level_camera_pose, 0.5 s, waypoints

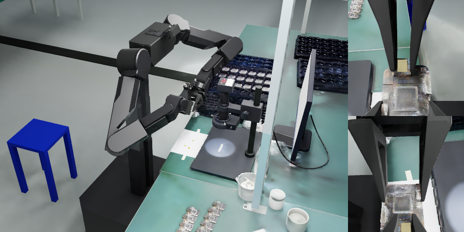R 62 1066 1621, 34 65 68, 89 2 -46, 11. L 77 1090 1658, -38 46 -80, -90 1 44, 36. Base. Camera 1295, 0 56 83, 100 0 0
R515767655534565568589502454011 L519773664462546420410501544036 B500500500

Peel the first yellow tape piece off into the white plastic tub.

R515767655533566567589502454000 L519772665462546420410501544000
